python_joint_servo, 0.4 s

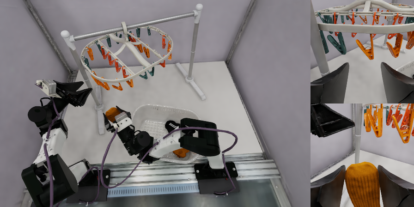R joints 81 112 59 85 44 -26, 205 156 281, 79 50 36, 53 -85 2, 52. L joints 25 61 31 63 63 -32, 307 272 339, 72 -65 25, -67 -74 2, 56. Camera -174 -26 881, 56 -1 -83, -5 -100 -3
right.servo_j([1.421, 1.956, 1.025, 1.477, 0.769, -0.451])
right.gripper.move(0.052)
left.servo_j([0.442, 1.067, 0.548, 1.107, 1.105, -0.563])
left.gripper.move(0.056)

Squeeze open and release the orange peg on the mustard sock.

right.servo_j([1.421, 1.953, 1.025, 1.477, 0.769, -0.453])
right.gripper.move(0.012)
left.servo_j([0.421, 1.091, 0.569, 1.104, 1.099, -0.555])
